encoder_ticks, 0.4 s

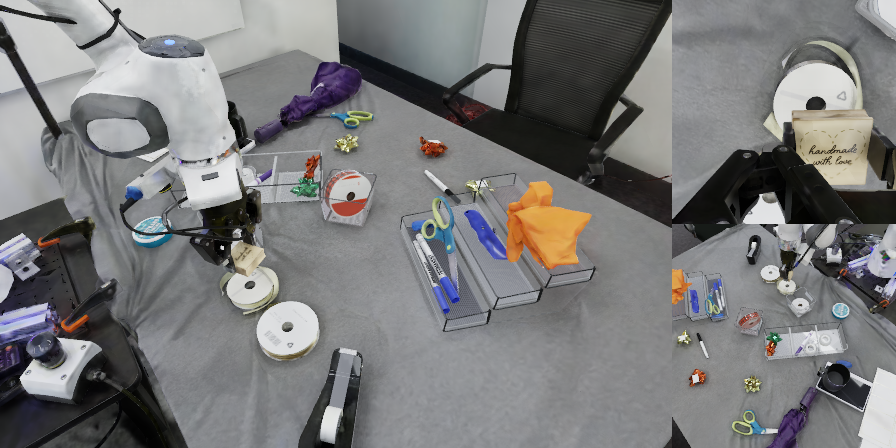R joints -29 12 -2 -145 1 159 31, 397 -242 96, 1 0 -100, 91 42 0, 52. Camera 259 -752 602, 41 62 -67, 80 -59 -6
1719,2189,2020,401,2057,3852,2405,52

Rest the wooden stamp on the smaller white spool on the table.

1715,2285,2030,426,2064,3917,2406,38
